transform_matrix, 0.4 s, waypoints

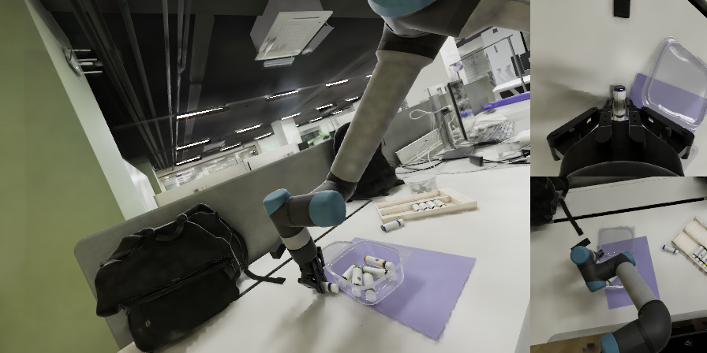R 591 277 25, 6 -16 -99, 38 -91 17, 22. Camera 148 548 404, 89 -46 -6, -45 -81 -37
matrix: 0.924 0.377 0.065 0.591 0.383 -0.910 -0.159 0.277 -0.001 0.172 -0.985 0.025; gripper: 0.022

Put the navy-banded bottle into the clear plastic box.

matrix: 0.924 0.377 0.065 0.601 0.383 -0.910 -0.160 0.293 -0.002 0.172 -0.985 0.079; gripper: 0.000
